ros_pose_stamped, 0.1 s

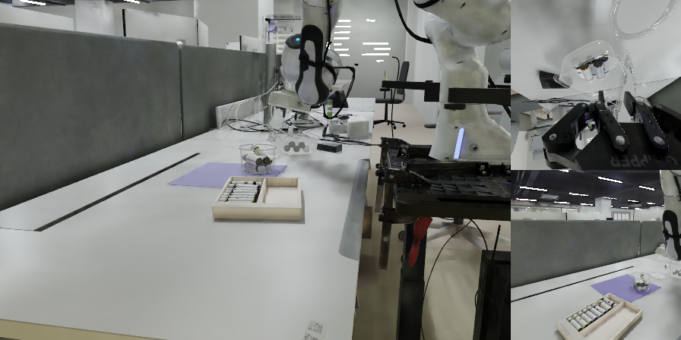R 490 -381 143, 16 -70 -70, 98 1 21, 37. Camera 228 1377 306, 21 -96 -20, -98 -21 0
pose: {position: {x: 0.4899, y: -0.3809, z: 0.1431}, orientation: {x: 0.676, y: 0.625, z: -0.194, w: 0.338}}
gripper: {position: 0.0374}

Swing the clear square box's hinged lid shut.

pose: {position: {x: 0.4692, y: -0.3910, z: 0.1362}, orientation: {x: 0.752, y: 0.536, z: -0.142, w: 0.356}}
gripper: {position: 0.0378}
